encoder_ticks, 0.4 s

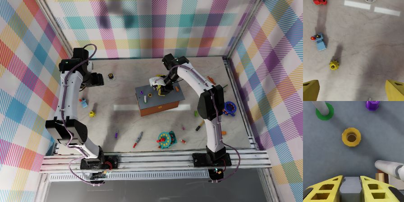R joints 27 124 115 -74 -28 -74, 363 -33 141, -11 48 -87, 97 23 0, 18. L joints 1 92 102 -79 -4 -8, 348 322 252, 33 7 -94, 18 -98 -1, 73. Camera -162 21 959, 49 -1 -87, -2 -100 -1
2355,3455,3362,1206,1725,1202,18,2061,3100,3208,1145,2008,1954,73

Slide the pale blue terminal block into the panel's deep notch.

2248,3356,3257,1226,1618,1198,0,2141,3187,3152,1203,2027,1952,62
